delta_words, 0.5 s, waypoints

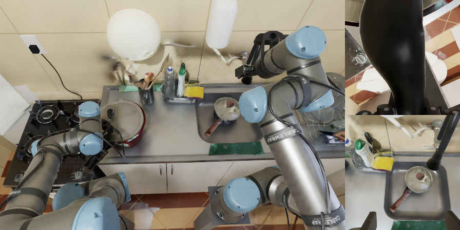R 297 585 547, -4 87 49, 100 1 7, 88. L -345 948 362, -13 96 -23, 87 0 -49, 31. Camera 1219, 1 84 54, 100 -1 0

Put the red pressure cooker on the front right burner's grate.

L left 2 away 1 cw 1 close 24
